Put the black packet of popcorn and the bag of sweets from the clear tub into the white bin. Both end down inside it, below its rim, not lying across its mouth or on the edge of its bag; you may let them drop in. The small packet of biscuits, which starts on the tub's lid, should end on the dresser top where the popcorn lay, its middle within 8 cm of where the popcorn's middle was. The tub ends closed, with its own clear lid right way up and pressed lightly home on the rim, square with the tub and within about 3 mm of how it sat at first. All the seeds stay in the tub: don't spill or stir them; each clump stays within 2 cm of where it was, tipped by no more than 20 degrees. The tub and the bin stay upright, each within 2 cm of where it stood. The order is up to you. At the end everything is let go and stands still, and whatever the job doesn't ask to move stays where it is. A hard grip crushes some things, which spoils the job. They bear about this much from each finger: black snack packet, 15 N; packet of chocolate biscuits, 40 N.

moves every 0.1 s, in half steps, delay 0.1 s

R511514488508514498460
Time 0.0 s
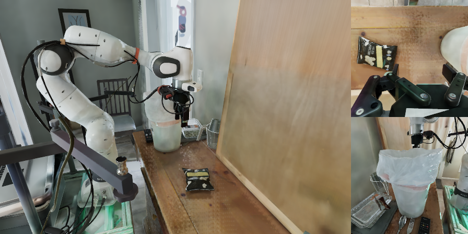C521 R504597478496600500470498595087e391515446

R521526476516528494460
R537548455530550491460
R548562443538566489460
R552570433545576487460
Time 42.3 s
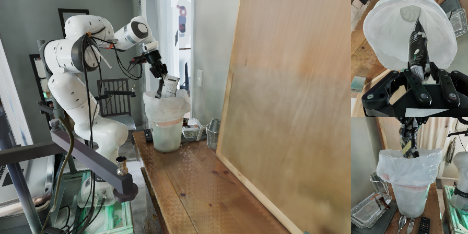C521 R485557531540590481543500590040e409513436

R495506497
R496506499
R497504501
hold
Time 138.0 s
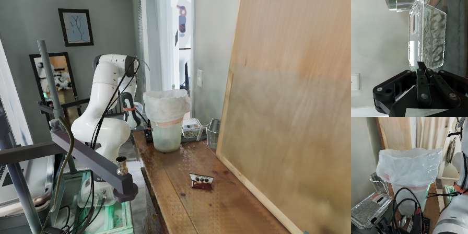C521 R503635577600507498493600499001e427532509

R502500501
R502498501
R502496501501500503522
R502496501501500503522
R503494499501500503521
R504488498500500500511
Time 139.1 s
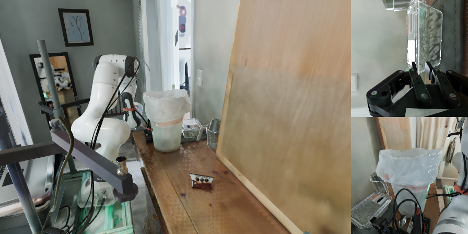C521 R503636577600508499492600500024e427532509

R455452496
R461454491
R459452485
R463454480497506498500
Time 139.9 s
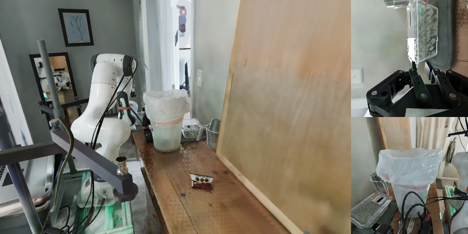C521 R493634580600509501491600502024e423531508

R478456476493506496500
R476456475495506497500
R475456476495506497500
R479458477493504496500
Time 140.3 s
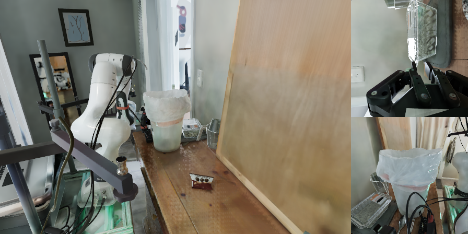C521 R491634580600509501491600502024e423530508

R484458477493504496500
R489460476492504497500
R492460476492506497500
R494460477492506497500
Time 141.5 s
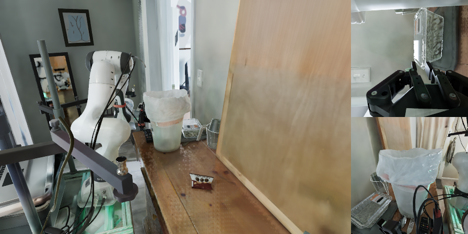C521 R488628576600508499492600499024e421527504

R502506504
R501506506
R501506506
R501506506
R501504506
R501504506
R501502506
R501500506
R502500504
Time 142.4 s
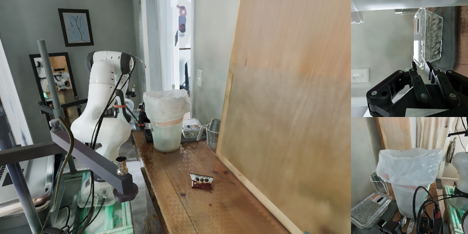C521 R489629577600508499492600499024e421527505

hold
hold
hold
hold
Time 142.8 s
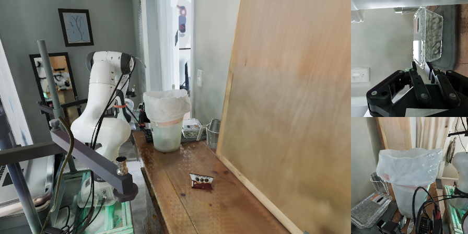C521 R489629577600508498492600499024e421528505

hold
hold
hold
hold
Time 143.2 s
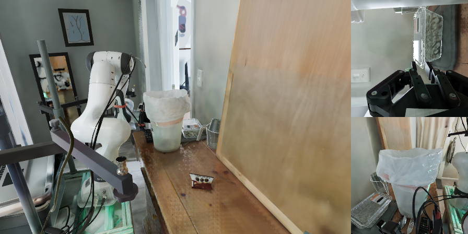C521 R489629577600508498492600500024e421528505

hold
hold
hold
hold
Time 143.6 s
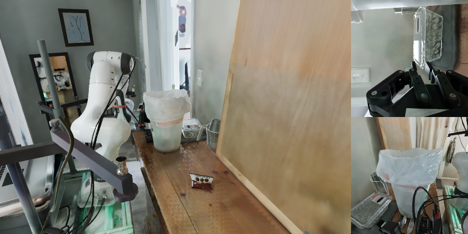C521 R489629577600507498493600500024e421528505

hold
hold
hold
hold
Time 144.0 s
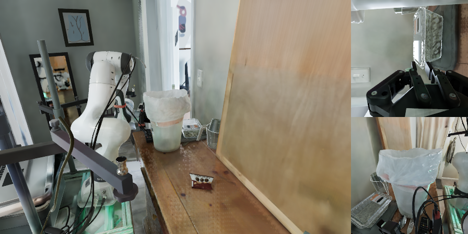C521 R489629577600507498493600500024e421528505

done
